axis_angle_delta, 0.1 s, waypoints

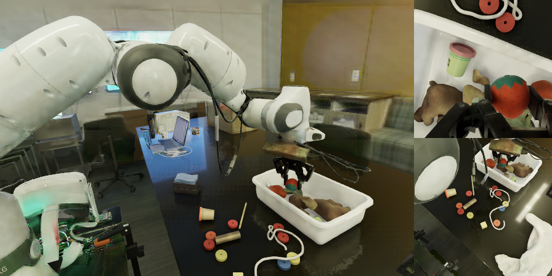R 778 52 155, 5 0 -100, -37 93 -2, 46. Camera 261 -432 555, 36 88 -30, 92 -40 -7

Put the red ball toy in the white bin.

position: 1.2 -0.4 -4.8; rotation: 0.07 -0.01 -1.00 8.2; gripper: 0.6
